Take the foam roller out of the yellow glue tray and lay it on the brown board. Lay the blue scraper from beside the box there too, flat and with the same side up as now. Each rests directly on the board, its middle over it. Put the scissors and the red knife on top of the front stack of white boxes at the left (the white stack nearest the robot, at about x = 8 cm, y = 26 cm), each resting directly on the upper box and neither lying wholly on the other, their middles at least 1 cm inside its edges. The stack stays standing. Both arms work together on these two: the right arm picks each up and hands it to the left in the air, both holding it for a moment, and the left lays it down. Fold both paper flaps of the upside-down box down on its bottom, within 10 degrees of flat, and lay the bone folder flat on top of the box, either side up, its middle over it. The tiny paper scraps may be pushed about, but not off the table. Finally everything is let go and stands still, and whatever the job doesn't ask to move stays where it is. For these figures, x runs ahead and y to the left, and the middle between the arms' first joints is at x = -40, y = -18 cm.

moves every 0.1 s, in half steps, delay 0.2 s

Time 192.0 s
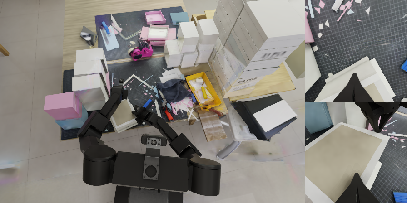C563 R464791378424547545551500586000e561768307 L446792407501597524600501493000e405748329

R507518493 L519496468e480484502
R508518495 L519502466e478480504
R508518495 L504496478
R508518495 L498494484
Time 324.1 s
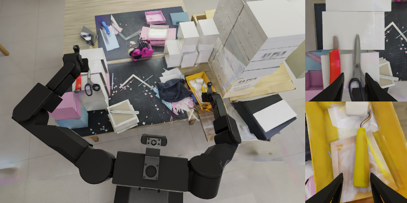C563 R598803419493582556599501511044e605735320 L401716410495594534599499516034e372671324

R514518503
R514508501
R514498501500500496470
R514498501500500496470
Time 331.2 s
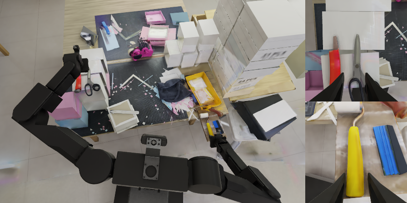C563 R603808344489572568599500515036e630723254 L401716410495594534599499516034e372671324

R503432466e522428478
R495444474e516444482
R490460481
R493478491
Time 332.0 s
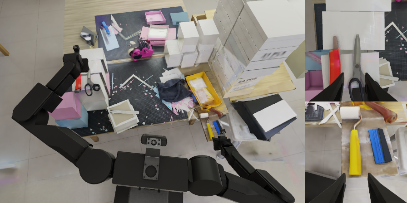C563 R604796337489572568599500515036e634712251 L401716410495594534599499516034e372671324

R496494496
R496496498
R498498498
hold
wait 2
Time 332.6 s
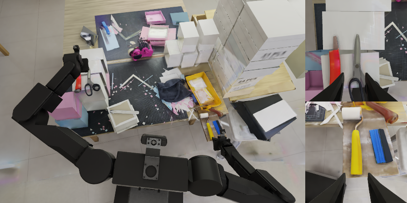C563 R603796337489572568599501516036e634712251 L401716410495594534599499516034e372671324

hold
hold
hold
hold
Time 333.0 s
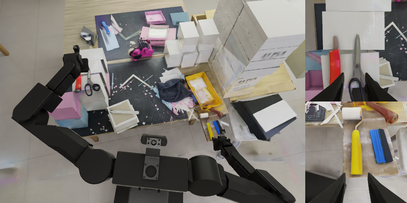C563 R603796337489572568599501516036e634712251 L401716410495594534599499516034e372671324

hold
hold
hold
hold
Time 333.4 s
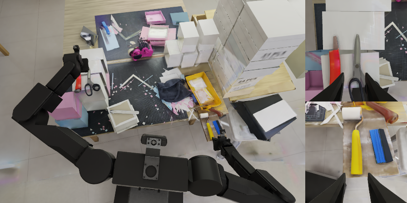C563 R603796337489572568599501516036e634712251 L401716410495594534599499516034e372671324

hold
hold
hold
hold
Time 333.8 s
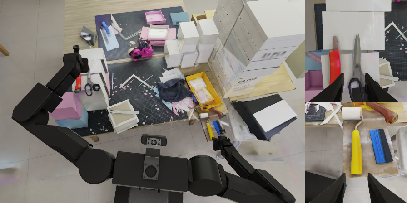C563 R603796337489572568599501516036e634712251 L401716410495594534599499516034e372671324

done
